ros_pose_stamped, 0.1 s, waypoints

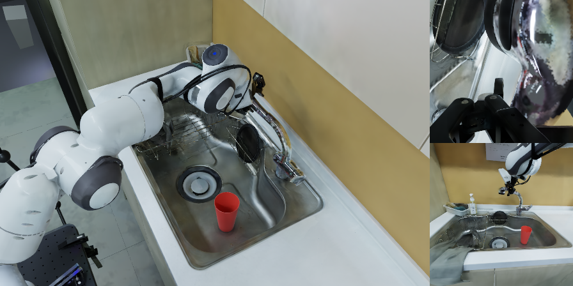R 853 229 223, 54 14 -83, 78 27 56, 58. Camera 273 -499 1059, 33 57 -75, 87 -49 1
pose: {position: {x: 0.8529, y: 0.2288, z: 0.2233}, orientation: {x: 0.559, y: 0.776, z: 0.225, w: 0.188}}
gripper: {position: 0.0581}

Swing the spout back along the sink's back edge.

pose: {position: {x: 0.8839, y: 0.2401, z: 0.2379}, orientation: {x: 0.599, y: 0.730, z: 0.271, w: 0.187}}
gripper: {position: 0.0580}
